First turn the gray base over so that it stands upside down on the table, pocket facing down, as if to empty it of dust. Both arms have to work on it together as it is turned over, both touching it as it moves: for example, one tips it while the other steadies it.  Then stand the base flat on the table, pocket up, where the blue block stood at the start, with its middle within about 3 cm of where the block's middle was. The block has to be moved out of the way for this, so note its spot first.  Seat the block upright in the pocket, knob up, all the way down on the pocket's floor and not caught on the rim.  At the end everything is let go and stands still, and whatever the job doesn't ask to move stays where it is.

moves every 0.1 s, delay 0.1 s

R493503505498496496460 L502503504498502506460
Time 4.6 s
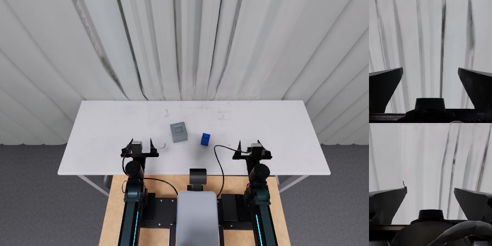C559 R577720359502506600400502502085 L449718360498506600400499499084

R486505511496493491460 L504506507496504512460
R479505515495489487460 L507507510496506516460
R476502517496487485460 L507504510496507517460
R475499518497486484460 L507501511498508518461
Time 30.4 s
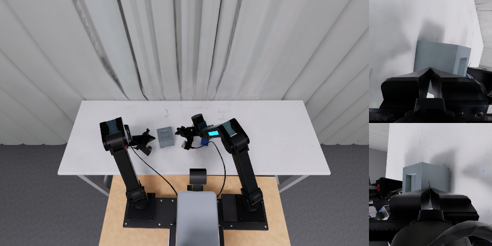C559 R486765395421558521561578514000 L455771390572557540547418532000

R515471498482515500500 L501499500459468478500
R517476498482515500500 L501499500459468477530
R517479498482515500500 L501499500459468478530
R519482497482515500514 L501499500459468478540
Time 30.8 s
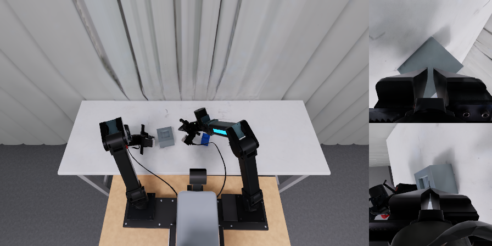C559 R492753395425563522561578486000 L455771390572557541503439580017

R519483497482515500512 L501499500459468478534
R519486497482515500522 L501500499473481485522
R520489496483515500514 L501500499487494491508
R520492496483515501521 L501501500495501495500
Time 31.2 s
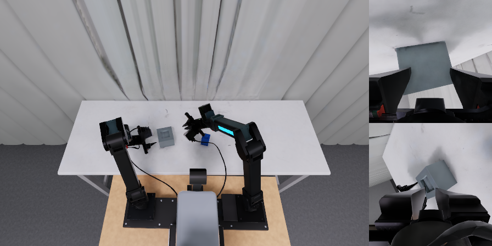C559 R499747394430568522556571458020 L455771390572556540466480592059

R520493496484516501514 L502501499498503495500
R520496496484516501521 L501501499499503496500
R520498495484516500514 L501500499499504496500
R521502495484516500521 L501500499500504496500
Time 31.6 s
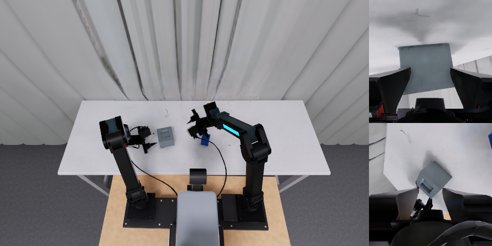C559 R507745393435573522545560434045 L455772389576554535466487593060

R521504494484516500515 L501500499500504496500
R520505495485516501521 L502501499499504496500
R520506495485516501514 L502500499499504496500
R519508495485516501516 L501500498499504496500
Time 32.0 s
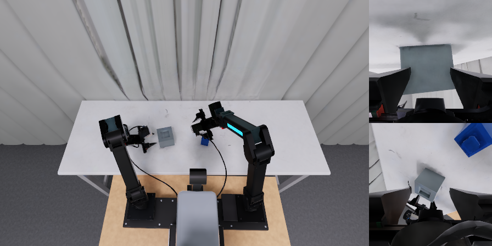C559 R516746392440577520530545416071 L455773389580551531469491595060

R518509495485517501509 L501501498499504496500
R516511496485517500505 L501501498500504496500
R516512496486517500500 L502501498499504496500
R514514497486517500500 L501500498499504496500
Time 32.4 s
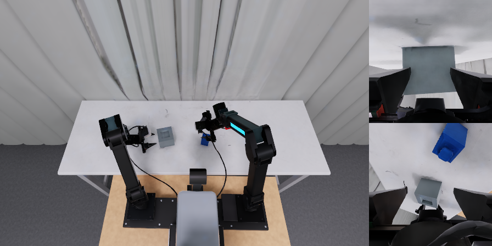C559 R523750390445581518510529405083 L455774389584548526473495596060

R513516497486517500500 L501500498499503496500
R508511498491511500500 L501500498500502497500
R506510498492509501500 L501500499500502497500
R505510499492509501500 L501500499500503497500
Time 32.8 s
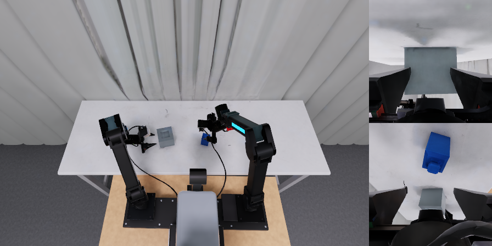C559 R527754389449584516492515401083 L455775389586545523475498597060

R505512498492510500500 L501500499500502497500
R503508499495507500500 L501499498
R502506500496506500500 L501499499501502499500
R501507501496506500500 L501499499500502498500
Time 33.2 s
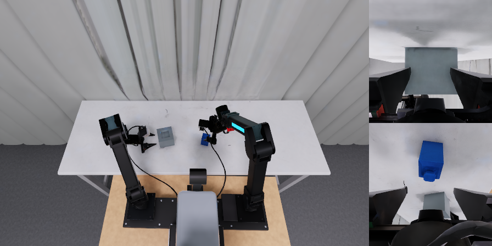C559 R529758388451586514482506402083 L455775389588543521477500597060

R502508501495506500500 L501500499
R502508501496506501500 L501500499499502498500
R501506501496506501500 L500500500
R500504502498503500500
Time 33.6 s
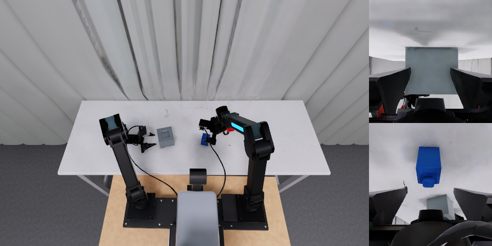C559 R531760388453587513473500404083 L456775388589542519479500598060

R499502501
R498500502
R498500501
R498500501
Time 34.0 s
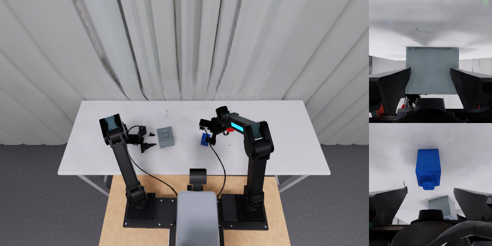C559 R531761388453587513471499404083 L456775388589541518480501598060

R498500501
hold
hold
hold
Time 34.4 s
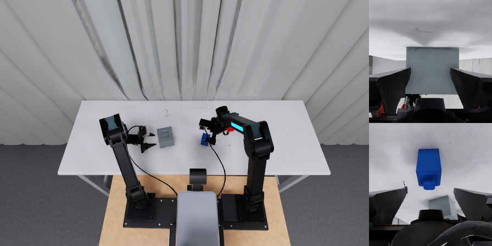C559 R531761388453587513471499404083 L456775388589541518480501598060

hold
R499506501500500501496 L502501500
R499513501 L504501501
R500518500500500501490 L504502501
R500517499500499501492 L505502500
R499514499500499501495 L505502500
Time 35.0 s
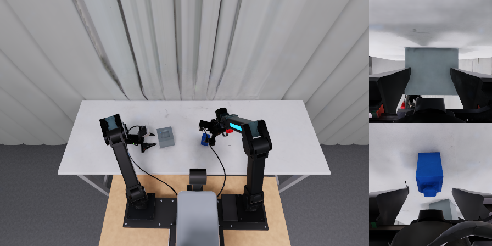C559 R531766389453587513471499404075 L456775389589541519479500598060

R499511499 L504501500
R499509499 L503500501
R499508499 L503500500
R499507499 L503500500
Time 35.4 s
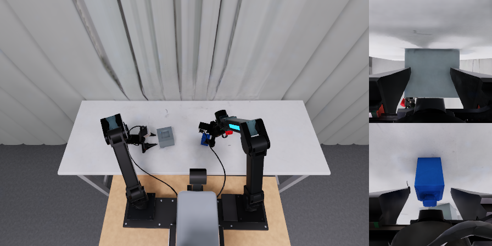C559 R531770389453587513472499404072 L457776389589541519479500598060

R500508499 L503500501
R500508498 L503500501
R500507498 L503500501
R499503499500500500460
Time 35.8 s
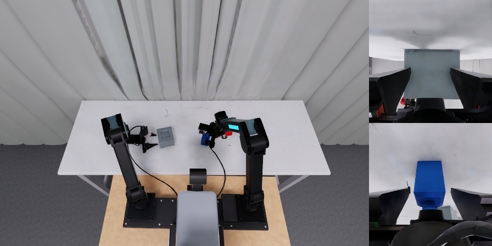C559 R530773389453587513472499404072 L458776389589541519479501598060

R499501499500500500460
R500501499500500500460
R501501498500500500460
R501501499500500500460
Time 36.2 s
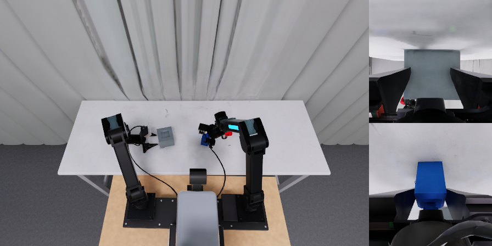C559 R530773389453587513472499404046 L458776389589541518479501598060

R500501498500500500460
hold
hold
hold
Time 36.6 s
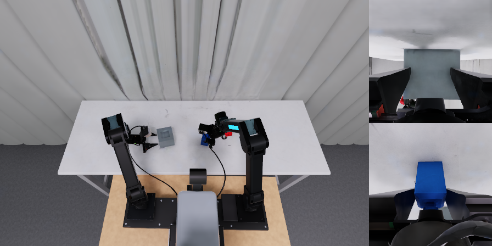C559 R530773389453587514472500404046 L458776389589541519479501598060

hold
R501493499 L506500501500501500500
R501484499 L512500503500503500500
R500470500 L518500505500505500500
R499460504 L521500506500506499500
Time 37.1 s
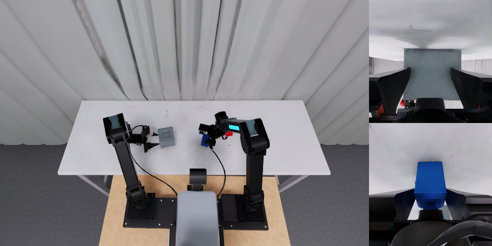C559 R531771387453587512472498404046 L461776390590541516482500598060

R499467504 L516501504500505499500
R499468502501499500490 L520501503499506499500
R499464501 L526501505499508500500
R499467503 L525501504499507500500
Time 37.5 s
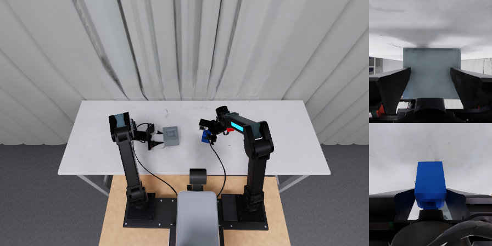C559 R531759388453587512472498404046 L468776392591541510490499599060

R500474503 L528501502499507500500
R500479501500498500490 L532502502498508500500
R499482503 L525502503499507500500
R499488503 L529502500499507500500
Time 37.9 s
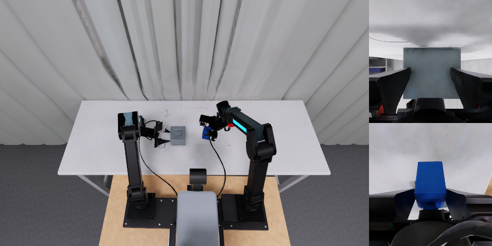C559 R531751389453588511473498404046 L479776394591541500500499600060

R499494502 L531501499498507500500
R498495502 L525501501499506500500
R498494503 L529502499499506499500
R498494503 L532502498499506499500
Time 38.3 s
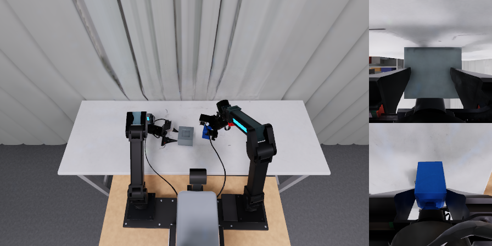C559 R531750388453588511474498403046 L490776394591541491509500600060

R499495503 L525502499499505500500
R499497501 L529501498500506500500
R499498500 L532502497499506500500
L525502498499504500500
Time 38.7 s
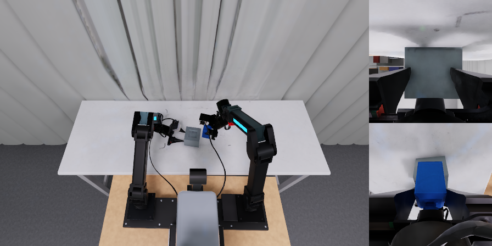C559 R530749389453587512474499403046 L501776394590541485517500599060

L528502496500505500500
L531502496500505500500
L530502496500504499500
L529502494500504499500
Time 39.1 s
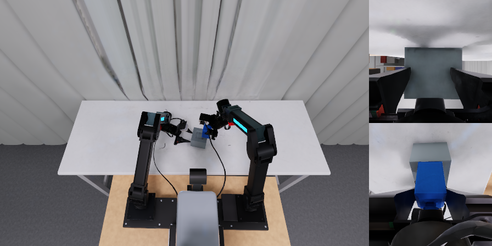C559 R530748389453587512474499403046 L512776392588541478523501597060

L520502497500503500500
L514502499
R500503500 L502500502
R500505500 L492499505
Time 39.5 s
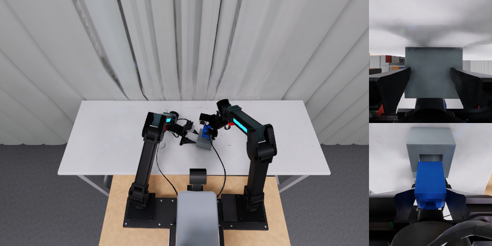C559 R530748389453587512474499403046 L519776390588541475527501596060

R500508500 L480492508
R500510500 L472488510
R500509500 L472484508
R500507499 L478485504
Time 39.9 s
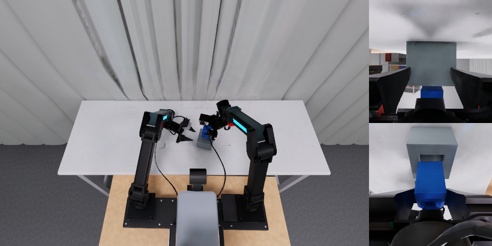C559 R530750389452587513474500403046 L512771393588540476526501597060

R500506499 L483487503
R500505499 L487489503
R500504499 L489491503
R501504499 L491493502
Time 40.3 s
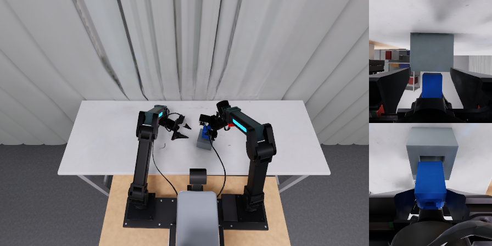C559 R530751389452587513474500403046 L507766394588540475527502596060

R501504499 L493493502
R500503499 L494494502
L494494502
L493495502
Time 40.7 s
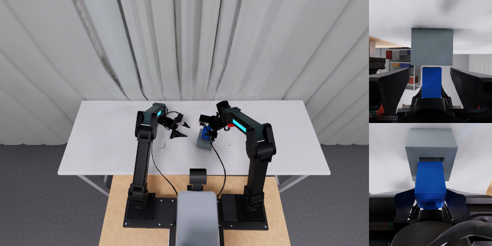C559 R530751389452587512474500403046 L505763395588540475527502596060

L493495502
L495497501
L497500501
L497501501
